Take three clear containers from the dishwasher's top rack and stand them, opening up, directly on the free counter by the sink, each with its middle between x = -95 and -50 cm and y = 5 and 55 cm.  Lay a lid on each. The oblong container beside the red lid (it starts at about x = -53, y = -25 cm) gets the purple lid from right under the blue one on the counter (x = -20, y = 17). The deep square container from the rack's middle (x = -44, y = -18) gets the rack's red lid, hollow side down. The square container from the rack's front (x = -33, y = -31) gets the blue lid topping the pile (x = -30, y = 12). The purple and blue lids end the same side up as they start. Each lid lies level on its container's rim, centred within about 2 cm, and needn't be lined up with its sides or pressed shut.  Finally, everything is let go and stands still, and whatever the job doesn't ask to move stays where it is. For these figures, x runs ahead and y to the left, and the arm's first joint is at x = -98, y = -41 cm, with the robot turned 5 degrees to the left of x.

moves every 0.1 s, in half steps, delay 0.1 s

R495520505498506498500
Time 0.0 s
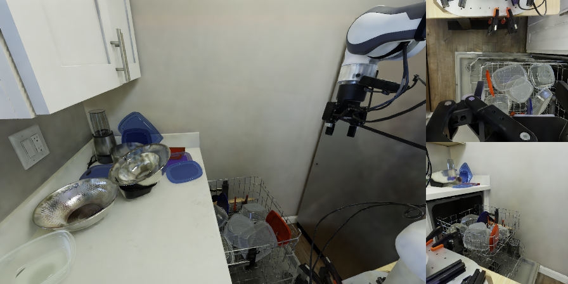C525 R606559384490597479403486479088e631502282

R488538512497512493500
R475576526496522487500
R465606537495532481500
R453636547494538477500
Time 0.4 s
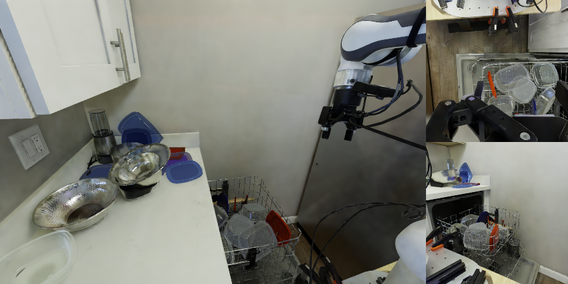C525 R604565385492597478402488484088e630501284

R448654554492542474500
R447662560495544473500
R446664564495544473500
R444662566496544473500
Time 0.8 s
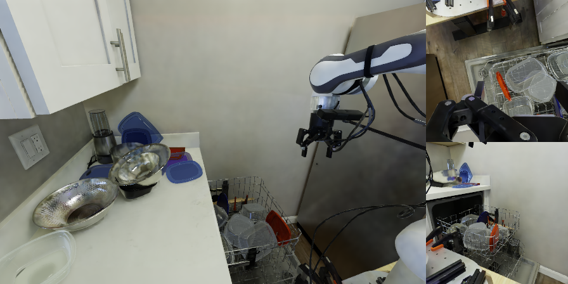C525 R596587393499597476400500503088e625498295

R444660567496542473500
R443660569499542471500
R445660572499540471500
R444658576501538470500
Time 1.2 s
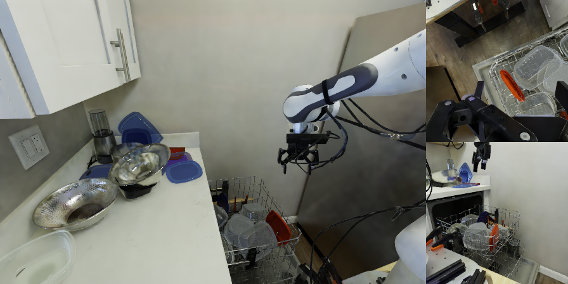C525 R587611400506596474404512524088e618498314

R442658579501538470500
R438660581503538470500
R436662580503538472500
R436666578505538470500
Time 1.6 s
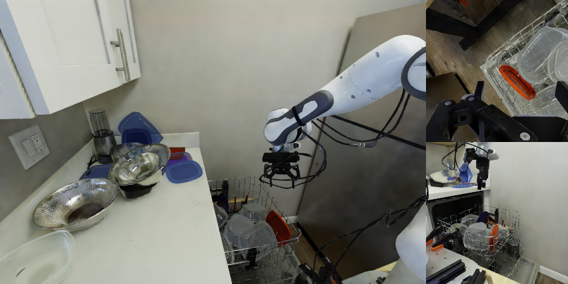C525 R579635409514595473412525541088e610504335

R438668577507536471500
R443672573509538469500
R449674572509538469500
R460678566512540467500
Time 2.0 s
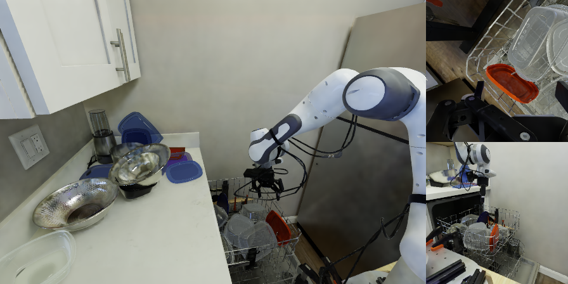C525 R570659416522593472425535556088e600519355

R467682561516542466500
R484670548516538468500
R494656537515532470500
R504618527512522478500
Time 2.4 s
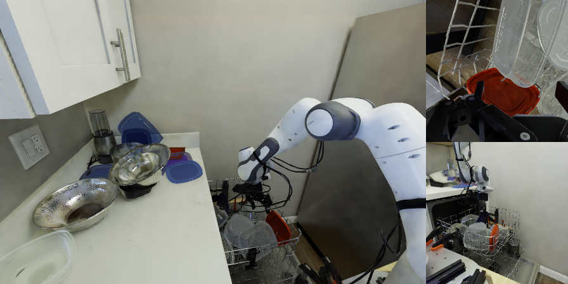C525 R566685421529591470443541571088e589537368

R506584523511512486500
R506544521510506491500
R503514521507504495500
R501498520507502497500
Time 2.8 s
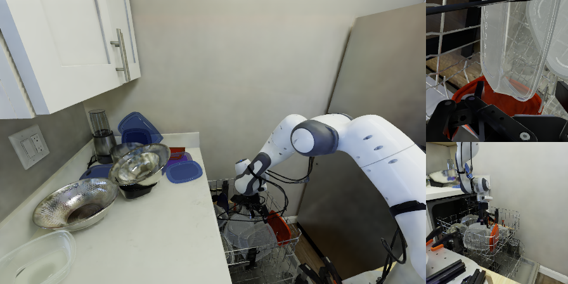C525 R567699421533590471451543576088e584549372

R499492518505502497500
R500494514
R502494511
R503496509
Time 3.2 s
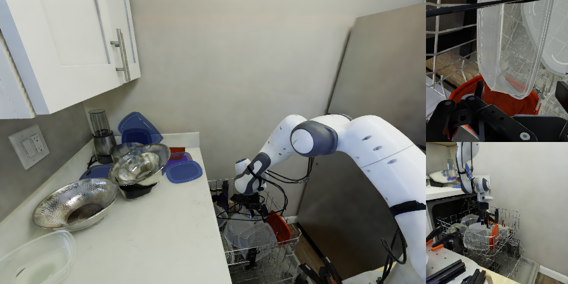C525 R567699423533590472452542577088e584550372

R503498505
hold
hold
hold
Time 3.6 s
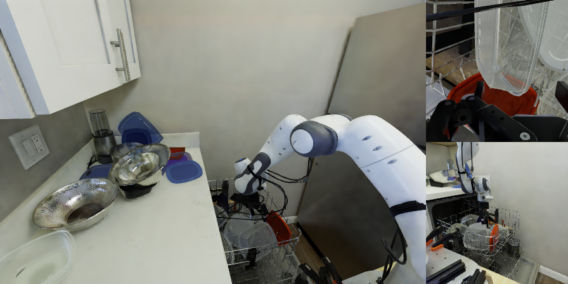C525 R567699424534590473452541578088e583550372

hold
hold
hold
hold
